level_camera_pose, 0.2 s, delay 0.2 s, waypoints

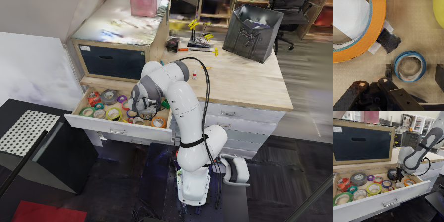R -142 1109 858, -1 100 0, -100 -1 0, 50. Camera 973, 0 77 63, 100 0 0
R465777464499600500400499500050

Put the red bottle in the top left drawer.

R465777464500600500400500500051
